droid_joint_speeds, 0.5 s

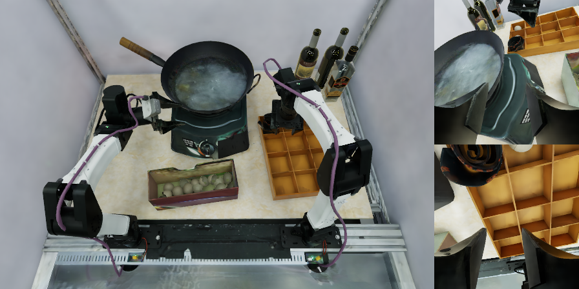R joints 16 100 92 -68 11 21, 342 -234 151, 27 -11 -96, -13 -99 8, 51. L joints -4 79 57 5 72 36, 341 124 265, 22 -97 -9, -93 -18 -33, 57. Camera -154 -25 959, 48 3 -88, 0 -100 -4

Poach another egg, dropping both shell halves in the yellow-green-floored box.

[-0.35, 0.31, 0.31, -0.05, -0.05, 0.14, 0.43, -0.05, 0.42, 0.35, 0.24, 0.06, -0.09, 0.34]
